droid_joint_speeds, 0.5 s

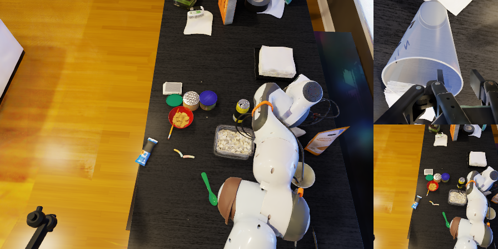R joints -1 66 -11 -54 31 143 -47, 887 -84 159, 45 12 -88, -38 92 -7, 40. Camera 170 128 1137, 43 13 -89, 29 -96 0

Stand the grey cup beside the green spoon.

[0.00, 0.00, 0.01, 0.01, -0.01, 0.00, 0.00, 1.00]
